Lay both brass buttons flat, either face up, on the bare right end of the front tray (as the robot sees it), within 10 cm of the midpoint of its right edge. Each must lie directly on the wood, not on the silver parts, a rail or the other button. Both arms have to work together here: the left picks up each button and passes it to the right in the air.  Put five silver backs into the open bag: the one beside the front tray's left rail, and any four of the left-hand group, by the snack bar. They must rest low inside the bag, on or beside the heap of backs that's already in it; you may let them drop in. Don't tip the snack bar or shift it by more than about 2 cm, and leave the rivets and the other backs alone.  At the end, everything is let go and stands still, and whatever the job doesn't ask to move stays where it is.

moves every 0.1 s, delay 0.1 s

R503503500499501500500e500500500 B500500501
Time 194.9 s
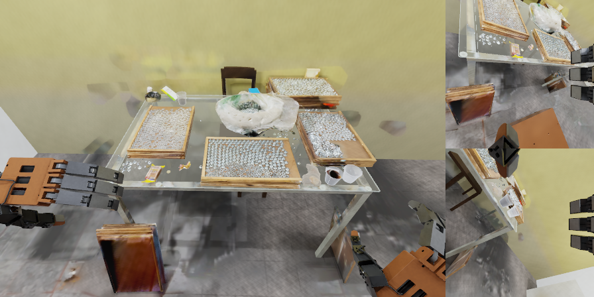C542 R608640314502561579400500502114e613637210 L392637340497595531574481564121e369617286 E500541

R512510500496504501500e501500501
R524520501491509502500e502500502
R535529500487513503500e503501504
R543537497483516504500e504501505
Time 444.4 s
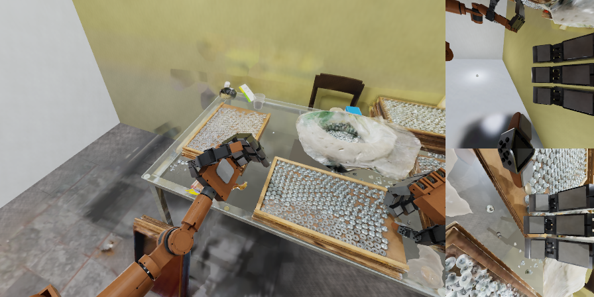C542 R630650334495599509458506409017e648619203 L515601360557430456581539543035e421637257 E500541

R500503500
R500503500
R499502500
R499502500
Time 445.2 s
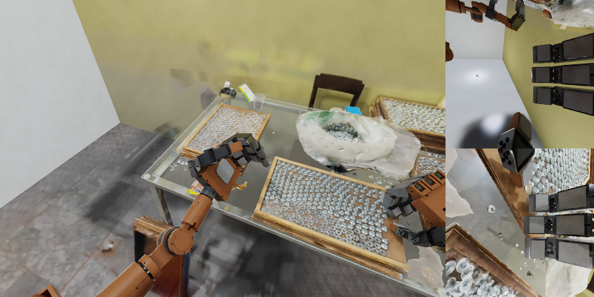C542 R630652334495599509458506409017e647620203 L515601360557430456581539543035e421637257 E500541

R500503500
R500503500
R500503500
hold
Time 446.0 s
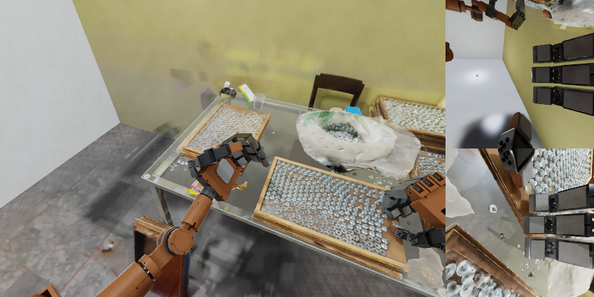C542 R631653334495599509458506409017e646621203 L515601360557430456581539543035e421637257 E500541

hold
hold
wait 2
R500498500500499501505
R500496499500499501505
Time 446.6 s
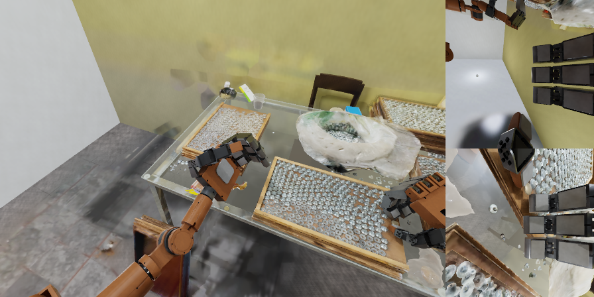C542 R631654334495599509458506409019e646621204 L515601360557430456581539543035e421637257 E500541

R500496498500500500507
R501497497500500500508
R502496496
R503494496
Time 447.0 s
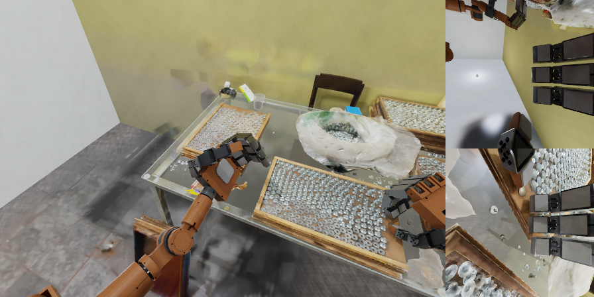C542 R631653333494599509459505409028e646621203 L515601360557430456581539543035e421637257 E500541

R502490497500500500506
R501486498500500500505
R501478499500500500510
R501473499500501500512
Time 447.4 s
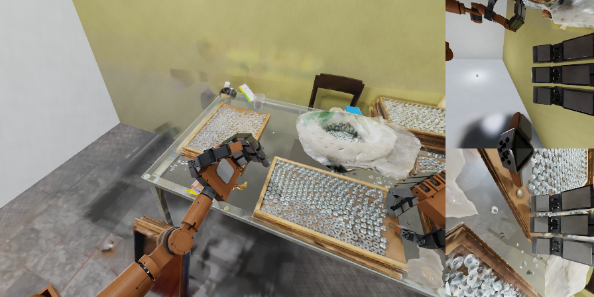C542 R631648332494599508459505409036e648618201 L515601360557430456581539543035e421637257 E500541

R501468500500501499516
R501467500500500499513
R501479500
R501494500
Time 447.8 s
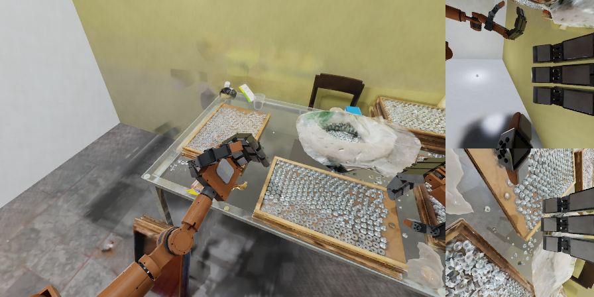C542 R631634332495599509459507409056e653612199 L515601360557430456581539543035e421637257 E500541

hold
hold
hold
L499500500501500500500e498500503
L498501501503498503500e498500502
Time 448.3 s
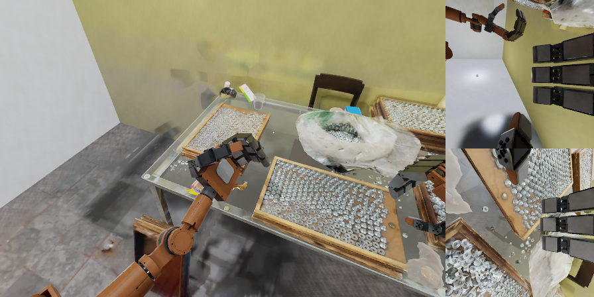C542 R631634332495599509459506409057e653611199 L515601360557430456581539543035e421637257 E500541

L497501501506495506500e500500500
L496502501509493509500e500500499
L495503502513491512500e500500499
L494504502515490514500e501501498
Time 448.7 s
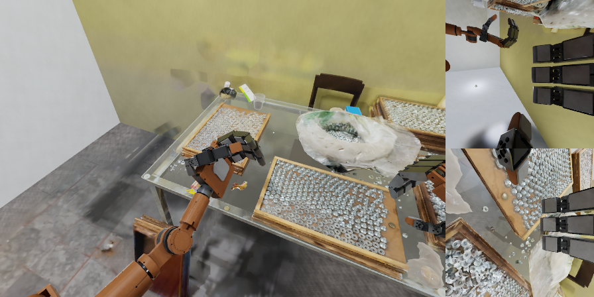C542 R631634332495599509459506409057e653611199 L514602361567442454573543553035e421637257 E500541

L493506501517488517500e500501497
L493509500518487520500e500501496
L493510500520486521500e500501496
L494513500521486523500e501501497
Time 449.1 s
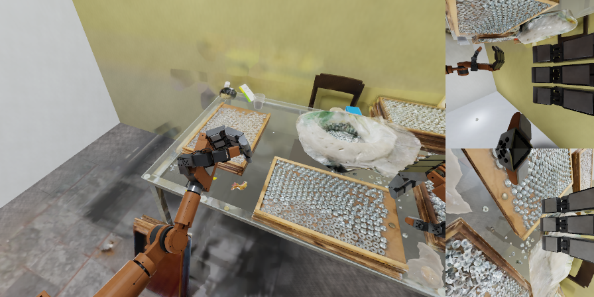C542 R631634332495599509459506409057e653611199 L512606362587475458549543575035e421638256 E500541

L495515499522486524500e501501497
L496519498523486526500e501501496
L496522497524487527500e500501496
L496526496524488527500e500501496
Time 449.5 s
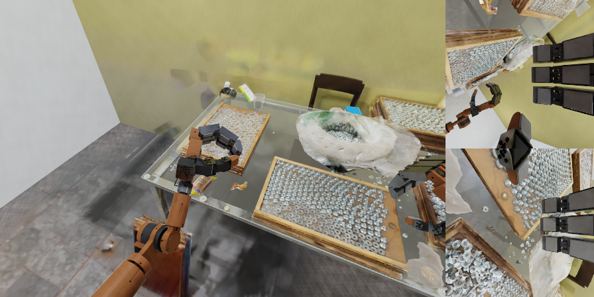C542 R631634332495599509459506409057e653611199 L509613362595521477517527595035e421638254 E500541

L496529495524488527500e500501496
L497531493523490527500e500501496
L497533492522492527500e500501496
L497535492522493526500e500501496
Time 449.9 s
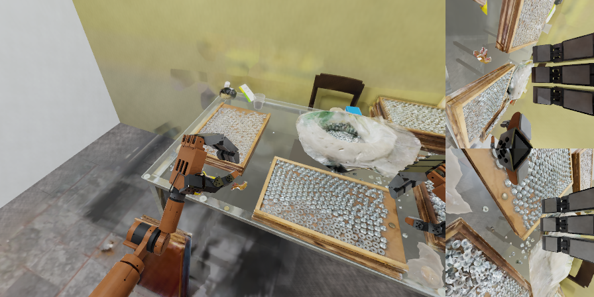C542 R631634332495599509459506409057e653611199 L507625360580560507495495600035e422639253 E500541

L496536491521495525500e500501497
L496536489519497523500e499501497
L496537488517498522500e499501496
L496535488515499520500e499501497
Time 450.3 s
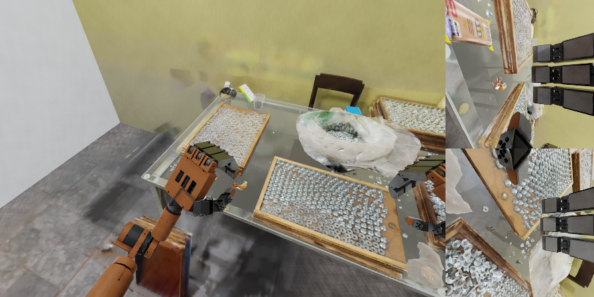C542 R631634332495599509459506409057e653611199 L505641356549579536496461592035e422640251 E500541

L495534488514500518500e500501497
L495530488511502515500e500501498
L495526489509502513500e499501498
L496521491507502510500e499501498
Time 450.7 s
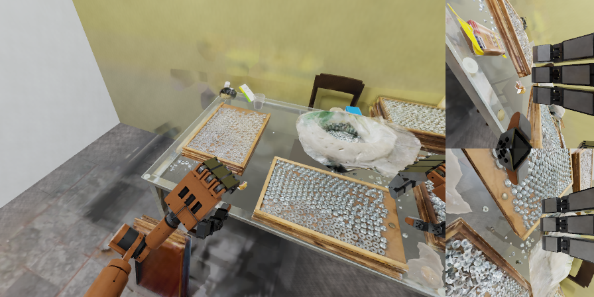C542 R631634332495599509459506409057e653611199 L502654352530581551507445583035e422640250 E500541

L498515493505502507500e500500499
L499509495503501505500e500500499
L500504497e499500499
L500502498
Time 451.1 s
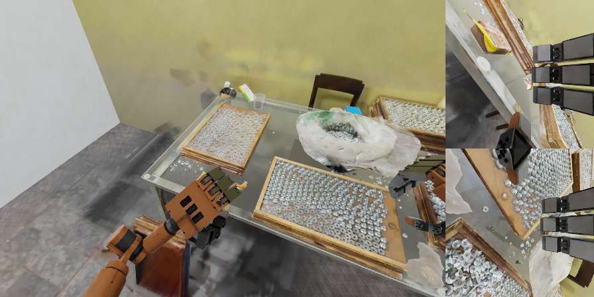C542 R631634332495599509459506409057e653611199 L502659350525581554512442581035e421640249 E500541

hold
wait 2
L501502500497501501500
L501503501494501501500
L500502502494500501500
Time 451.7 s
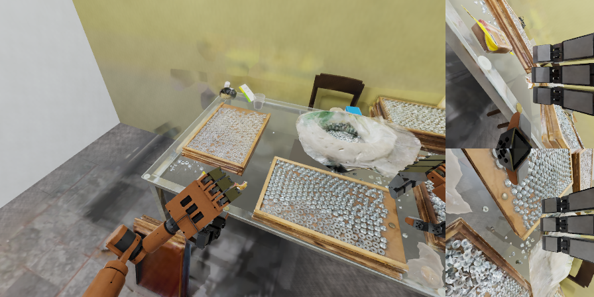C542 R631634332495599509459506409057e653611199 L502659351525583550513446583035e421640249 E500541

L500502502495500502500
L500503501496500502500
L500503501497500502500
L500502501496500501500
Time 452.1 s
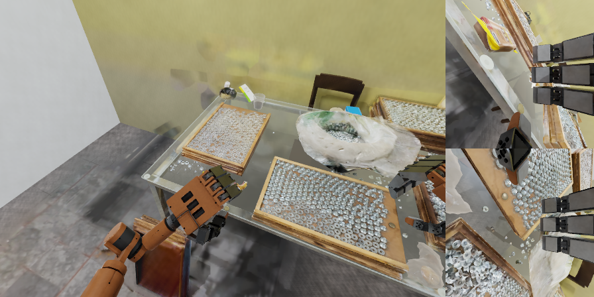C542 R631634332495599509459506409057e653611199 L502660351523586546514451586035e421640248 E500541

L500502501496500501500e491502500
L500502501497500501500e489502501
L500503500497500501500
L500502501
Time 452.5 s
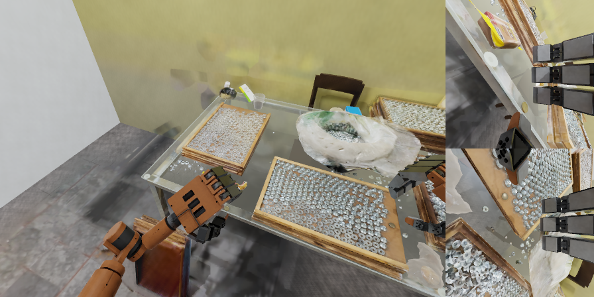C542 R631634332495599509459506409057e653611199 L502662351522589541515456588035e418641248 E500541

L500502501498500501500
L500502500
L500502500498500501500
L501502501e492501503
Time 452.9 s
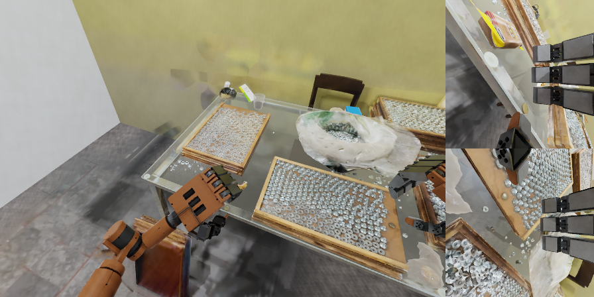C542 R631634332495599509459506409057e653611199 L502662352521590538515459590035e417641248 E500541

L501502501498500501500e492501503
hold
hold
hold
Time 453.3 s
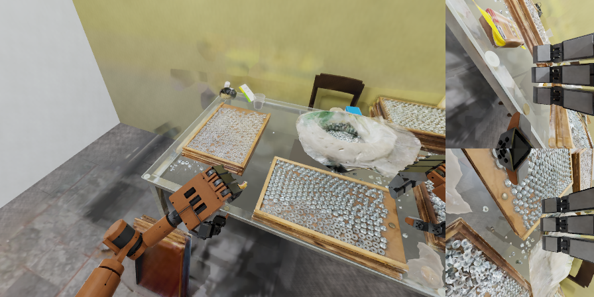C542 R631634332495599509459506409057e653611199 L502663352520591536515460591035e416641248 E500541

hold
L500501499
L500502499
hold
L500502500
L500502500
L500502500
hold
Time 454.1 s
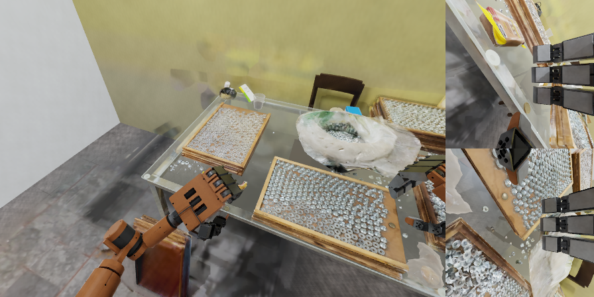C542 R631634332495599509459506409057e653611199 L502663352520591536515460590035e416641248 E500541

L500501500
Le494500503
L500501500e494500504
L500501500
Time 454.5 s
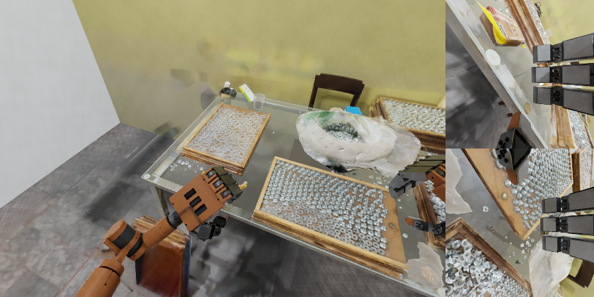C542 R631634332495599509459506409057e653611199 L502663352520591537515460590035e415641249 E500541

hold
hold
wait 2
L500501501
hold
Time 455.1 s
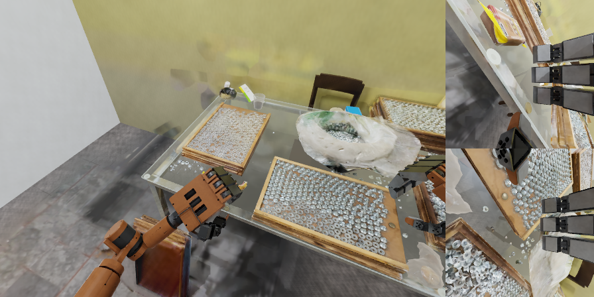C542 R631634332495599509459506409057e653611199 L502664352520591537515460590035e414641249 E500541

L499501500
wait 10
L500499500
L500499500500500500495
L500499500500500500495
hold
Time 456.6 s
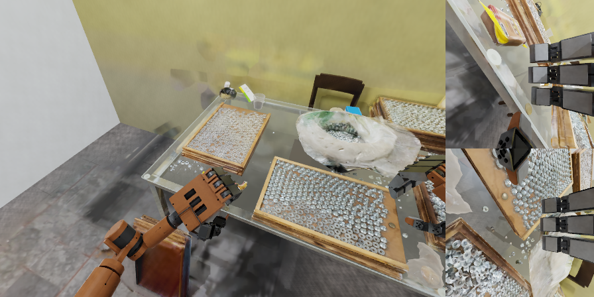C542 R631634332495599509459506409057e653611199 L502664352520591537515460590030e414641249 E500541

hold
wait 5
L500499500
L500499500500500500495
L500499500500500500495
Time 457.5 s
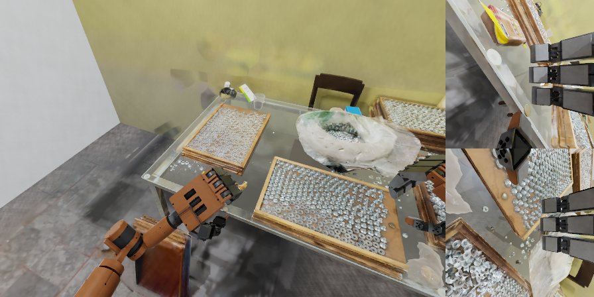C542 R631634332495599509459506409057e653611199 L502664352520591537515460590025e414641249 E500541

hold
hold
hold
hold
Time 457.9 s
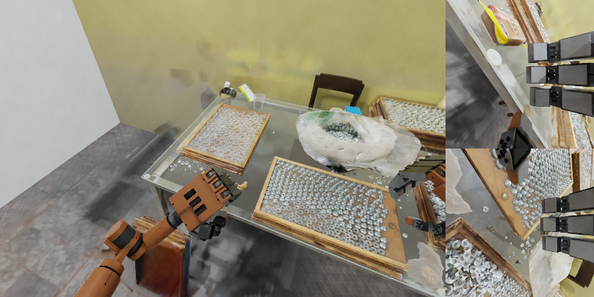C542 R631634332495599509459506409057e653611199 L502664352520591537515460590023e414641249 E500541

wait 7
L500500500502500499500
L500500499503500499500
L500500498504500499500
L499500499506500498500
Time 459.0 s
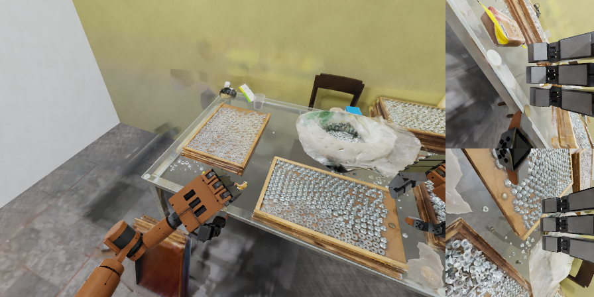C542 R631634332495599509459506409057e653611199 L502664352520590539515457589023e415641249 E500541

L499499499506500498500
L499499499505500498500
L500500499505500498500
L500500500506500498500
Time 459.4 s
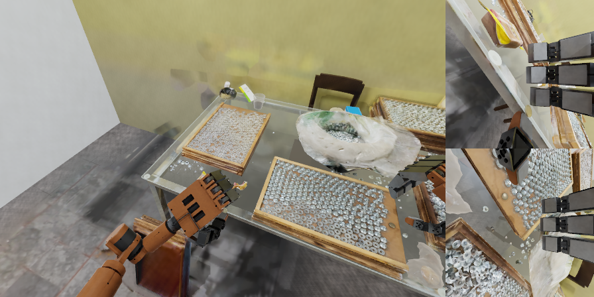C542 R631634332495599509459506409057e653611199 L501664351523585547514449585023e415641251 E500541

L500499500504500498500
hold
hold
hold
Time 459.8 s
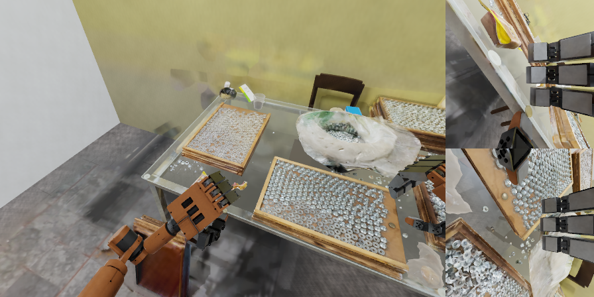C542 R631634332495599509459506409057e653611199 L501664351524583550513446583023e416641252 E500541

hold
L500499499
hold
L499499499
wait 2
Le505500498
Le505500498
hold
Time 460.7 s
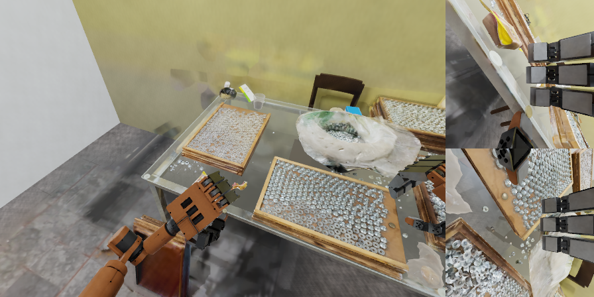C542 R631634332495599509459506409057e653611199 L501664351524583550513446584023e417641252 E500541

hold
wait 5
L500499500
L500497500
L500496501
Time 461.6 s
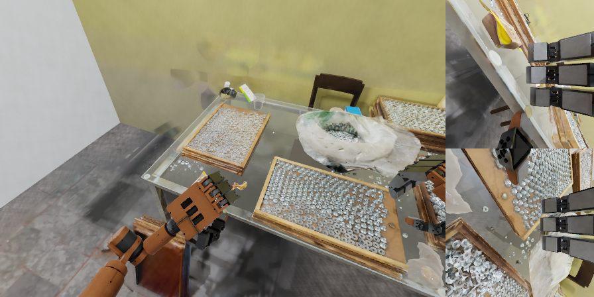C542 R631634332495599509459506409057e653611199 L501664351524583550513446583023e417641251 E500541

L501497501
L501497502
L501497502
L501498501
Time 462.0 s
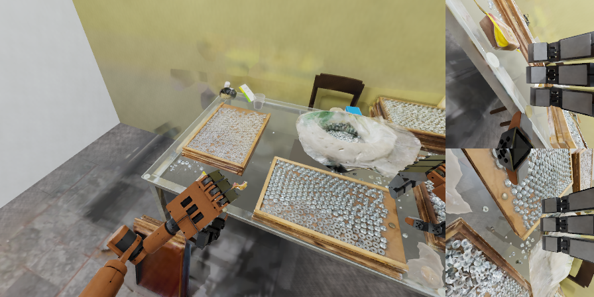C542 R631634332495599509459506409057e653611199 L501663351524583550513446583023e417641251 E500541

hold
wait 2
L500497501498501501500
L500494501496501502500
L500492502493502503500
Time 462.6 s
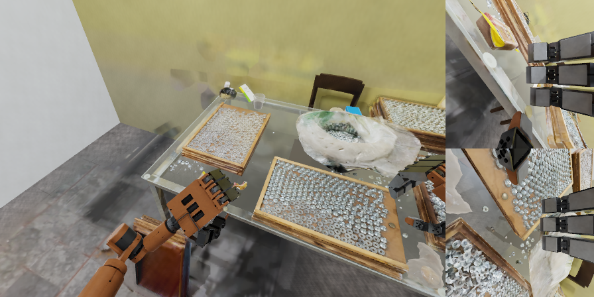C542 R631634332495599509459506409057e653611199 L502661352524584548514448584023e417641251 E500541

L501492503490503504500
L502493506491503505500
L502496507493502504500
L502497507494502503500
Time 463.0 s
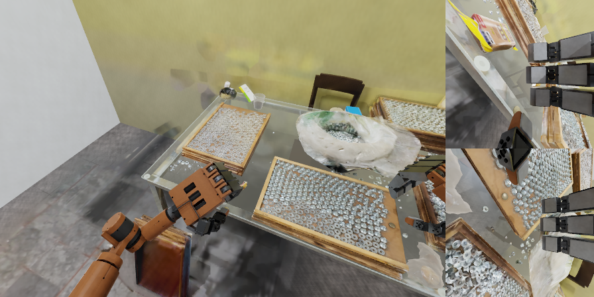C542 R631634332495599509459506409057e653611199 L503658353522591535520461590023e414641252 E500541

L502497506494502503500
L502497505496501502500
L502499504497501502500
L502500504497501502500
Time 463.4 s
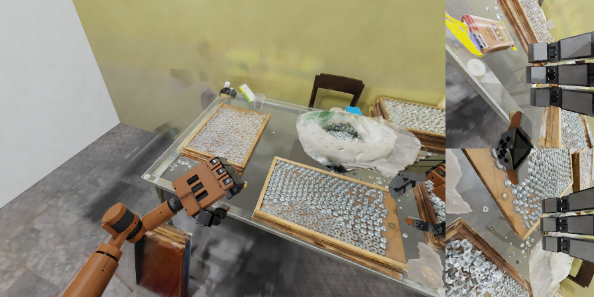C542 R631634332495599509459506409057e653611199 L504658355519595526524470592023e412640256 E500541

L501500504497501502500
L501499504497501501500
L501499504
L502499503498500501500
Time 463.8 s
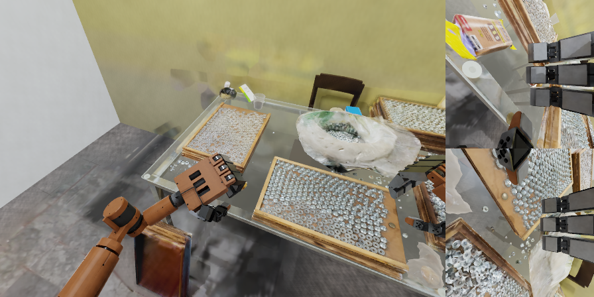C542 R631634332495599509459506409057e653611199 L504657357518596523526473593023e411640258 E500541

L502500502497501501500
L501500503
L501498503499500501500
L501499502
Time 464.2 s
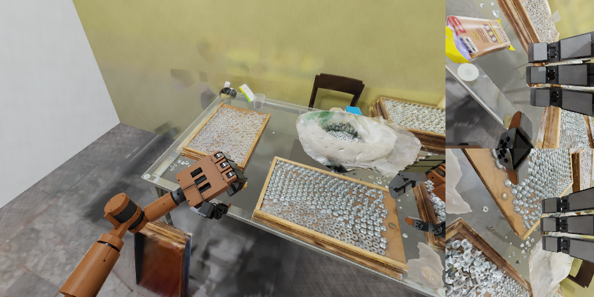C542 R631634332495599509459506409057e653611199 L505657357517597519527477594023e411639260 E500541

L501500502498501501500
L501500502
L500500503498500501500
L501500503498500501500
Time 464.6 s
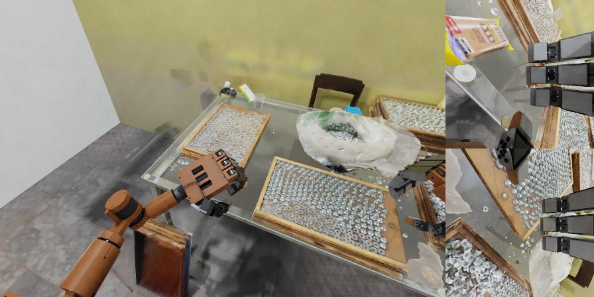C542 R631634332495599509459506409057e653611199 L505657358516597516528480594023e411638262 E500541

L501500503498501501500
L501499502
L501500503498501501500
hold
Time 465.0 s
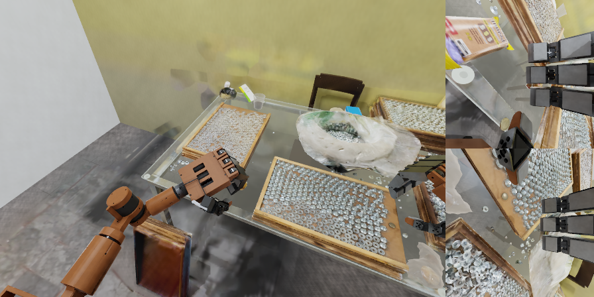C542 R631634332495599509459506409057e653611199 L506657359515598514529482594023e410638264 E500541

hold
hold
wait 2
L500500500500500500495
L500500500500500500495
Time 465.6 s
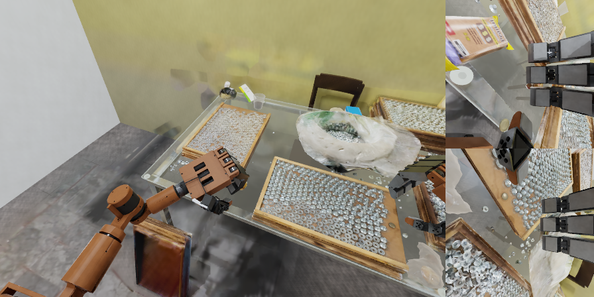C542 R631634332495599509459506409057e653611199 L506657359515598513530483594019e410637265 E500541

hold
hold
hold
hold
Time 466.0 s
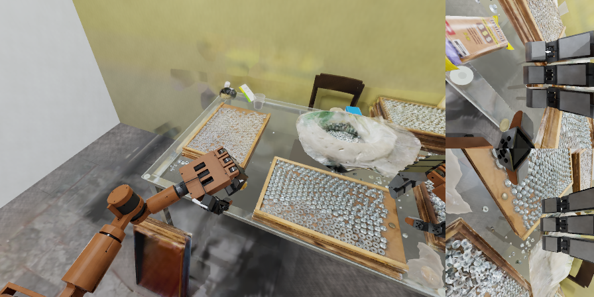C542 R631634332495599509459506409057e653611199 L506657359515598513530483594017e410638263 E500541

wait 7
L498498494503498499519
L496498490506496498519
L498500491504498498505
L498500492503498498500
L497499492505497498500
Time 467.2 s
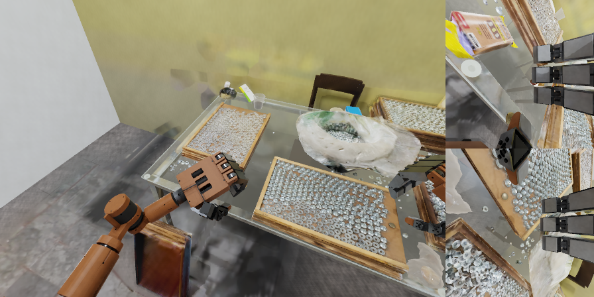C542 R631634332495599509459506409057e653611199 L504658356516597519526477594035e411640258 E500541

L497501490505497498500
L497500490504498498500
L498500494502499498500
L499501496503498498500
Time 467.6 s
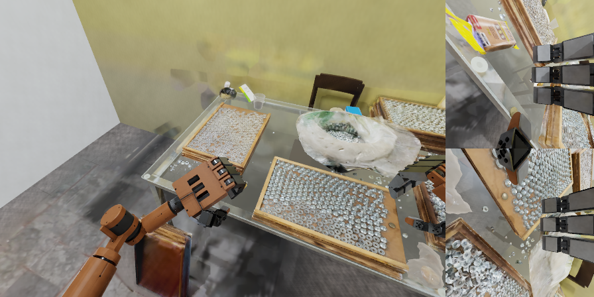C542 R631634332495599509459506409057e653611199 L503657353517595526522470593035e412641252 E500541

L498501495504497498500
L498502493504498498500
L498502494504498499500
L499500495503498499500
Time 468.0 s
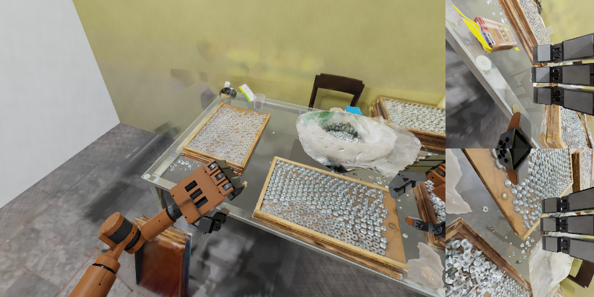C542 R631634332495599509459506409057e653611199 L502658351518593533518464592035e413642248 E500541

L500502497
L500503498501500499500
L500504499
L500504499501499499500
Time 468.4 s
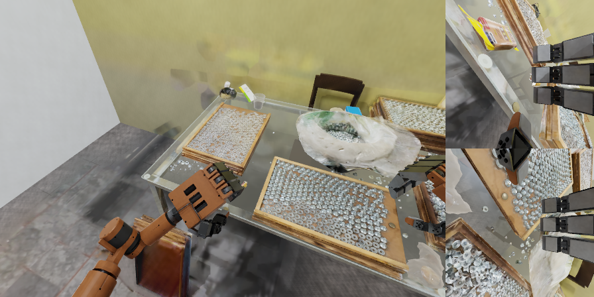C542 R631634332495599509459506409057e653611199 L502658350519591536516461591035e414642246 E500541

L500503499
L500502499
L499502500
L500502500
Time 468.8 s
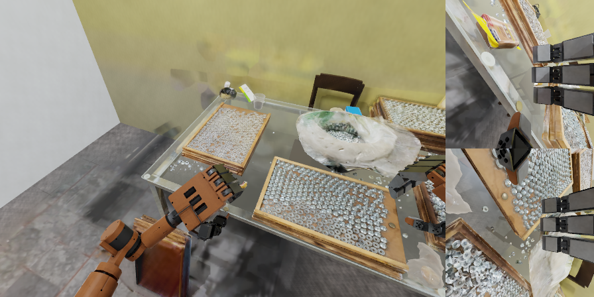C542 R631634332495599509459506409057e653611199 L502660350519591537515460590035e415642245 E500541

L500502500
L500502500e495500503
L500502500e495500503
L500502500
